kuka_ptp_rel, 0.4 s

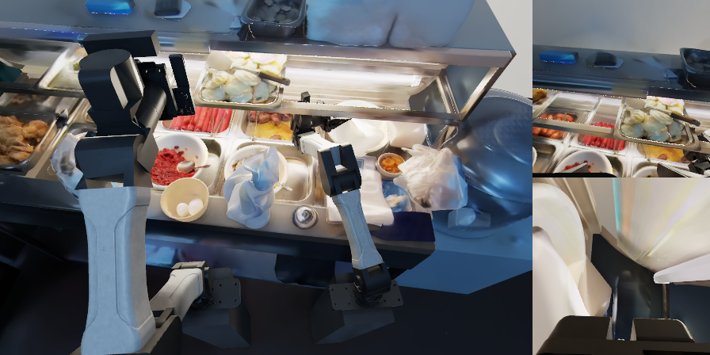R joints 13 156 119 46 86 -101, 561 -260 100, 31 -95 2, 2 2 100, 0. L joints -1 56 86 -42 1 -1, 285 224 472, 98 0 -21, 0 -100 2, 74. Camera -164 47 842, 55 -1 -83, -4 -100 -2

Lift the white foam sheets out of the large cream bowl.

R: PTP_REL {A1 -0.01, A2 -0.05, A3 -0.10, A4 -0.30, A5 -0.01, A6 0.36}
